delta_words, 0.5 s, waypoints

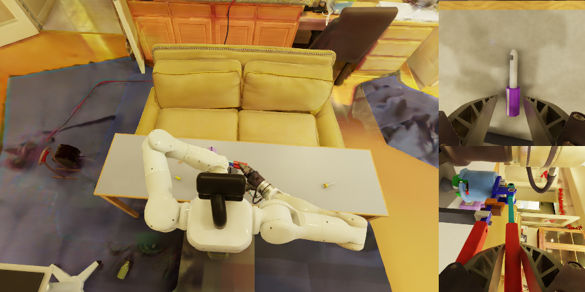R 117 1112 506, -64 12 76, -13 -99 4, 15. L 2 1276 442, 0 100 2, -100 0 9, 31. Camera 1500, 0 87 49, 100 0 0

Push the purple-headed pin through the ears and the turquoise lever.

R right 0 close 15 L down 2 tipaway 0 close 31
